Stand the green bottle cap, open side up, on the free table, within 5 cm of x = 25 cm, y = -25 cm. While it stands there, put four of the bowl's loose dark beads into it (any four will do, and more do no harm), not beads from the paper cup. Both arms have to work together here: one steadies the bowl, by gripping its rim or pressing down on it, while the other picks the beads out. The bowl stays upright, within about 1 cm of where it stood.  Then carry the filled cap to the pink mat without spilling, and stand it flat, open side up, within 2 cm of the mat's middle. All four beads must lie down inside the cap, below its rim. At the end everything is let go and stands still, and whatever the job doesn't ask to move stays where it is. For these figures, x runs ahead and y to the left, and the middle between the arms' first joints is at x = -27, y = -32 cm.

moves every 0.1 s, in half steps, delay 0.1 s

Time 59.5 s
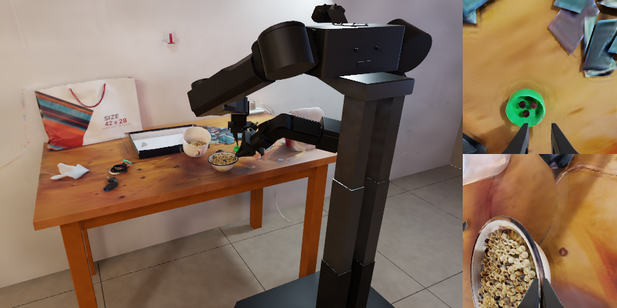C524 R504643561430567527572565526003e610617548 L509645599500600505600500500015e475568532

L473440467
L467466441501498497500
L466478439
L473486439503498497500
L474490437
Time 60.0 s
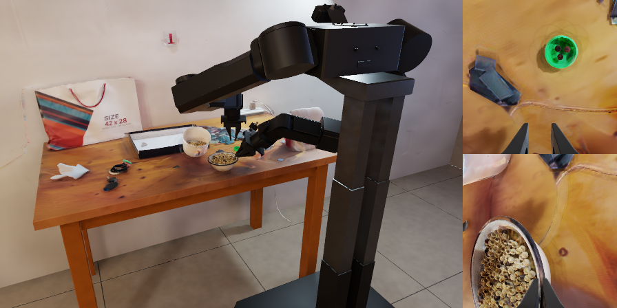C524 R504643561430567527572565526003e610617548 L500637587499600507600501502015e464564522

L472494431
L471492434502498499500
L481492460
L492494467
L490494468
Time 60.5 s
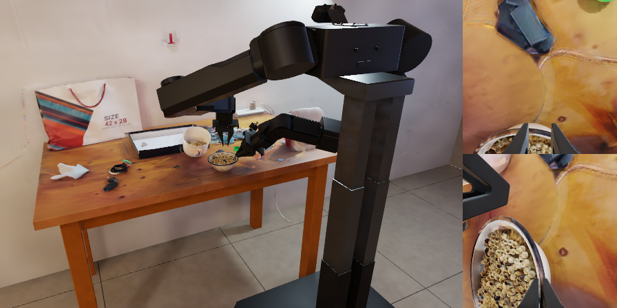C524 R504643561430567527572565526003e610617548 L494638575499600507600501504015e456563511

L481494460499498498500
L477496465
L493494483
L499500490
L497506490
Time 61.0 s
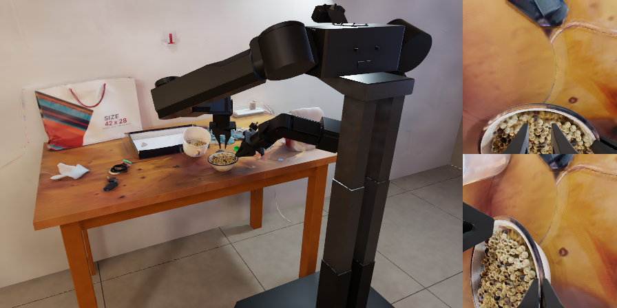C524 R504643561430567527572565526003e610617548 L491638569499600507600501504015e453562505

L494508487
L492508488
L493504492
L494508494
L494510495
